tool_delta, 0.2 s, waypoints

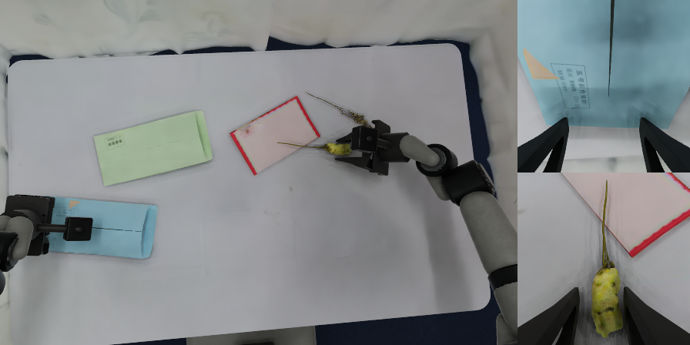R 221 719 114, -71 70 6, 8 0 100, 36. L -389 723 -36, -18 98 2, -8 1 -100, 59. Camera 742, 6 99 9, 100 -6 0

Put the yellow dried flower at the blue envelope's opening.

R499501504499500500499 L502502502499501501499
